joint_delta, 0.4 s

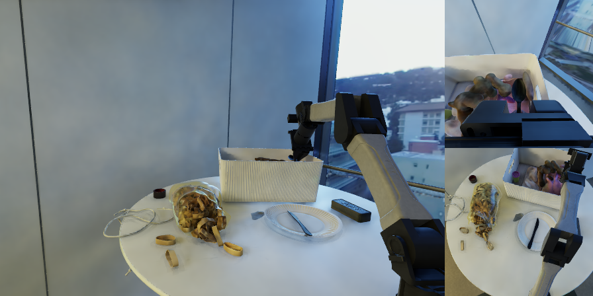R joints -39 139 134 -35 2 2, 482 -400 141, 57 -51 -65, -67 -74 0, 9. Camera -42 478 336, 74 -66 -16, -66 -75 3

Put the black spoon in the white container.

R497512459551498496491
